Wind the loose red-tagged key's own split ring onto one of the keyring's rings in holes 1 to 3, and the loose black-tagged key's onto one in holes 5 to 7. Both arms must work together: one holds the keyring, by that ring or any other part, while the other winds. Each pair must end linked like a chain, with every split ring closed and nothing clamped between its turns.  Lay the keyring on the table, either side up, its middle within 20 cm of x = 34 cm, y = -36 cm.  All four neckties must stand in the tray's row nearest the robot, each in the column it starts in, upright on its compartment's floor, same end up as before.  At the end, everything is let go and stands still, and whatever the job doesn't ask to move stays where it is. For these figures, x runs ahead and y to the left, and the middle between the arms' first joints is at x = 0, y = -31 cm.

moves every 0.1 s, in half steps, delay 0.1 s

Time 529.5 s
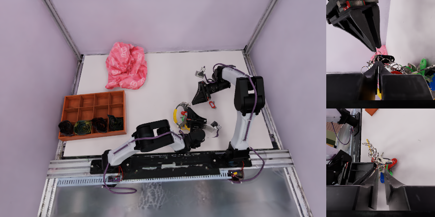C562 R535712372407529477503567574014 L533715365515502599507600497002

R487508506507500502500
R490506507507500502500
R488506508507500502500
R492506509
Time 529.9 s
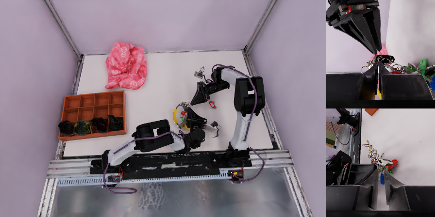C562 R533712372407529477502567574014 L533715365515502599507600497002

R494506508
R494504508
R496504507
R496504507
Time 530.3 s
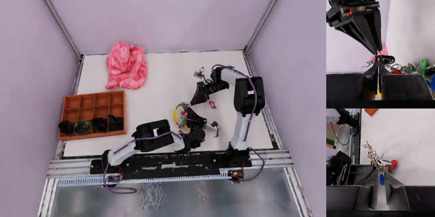C562 R533712372407529477503567574014 L533715365515502599507600497002

R495504506
R497502505
hold
hold
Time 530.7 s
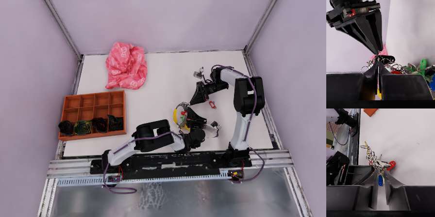C562 R533713373407529478502565576014 L533715365515502599507600497002

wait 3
R499498498
R499498496
R496496495
R496496493
R496498495
